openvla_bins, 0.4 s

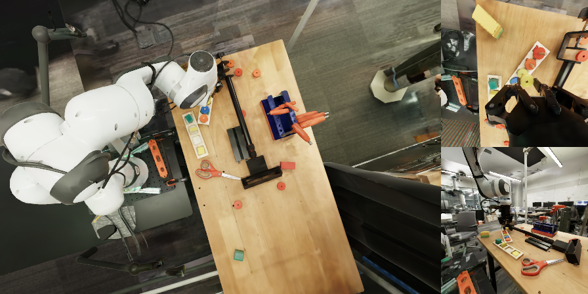R -58 -214 1008, -3 8 100, 90 -43 6, 35. Camera 1072, -1 -6 -100

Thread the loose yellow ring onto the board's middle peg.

127 129 128 128 128 130 2
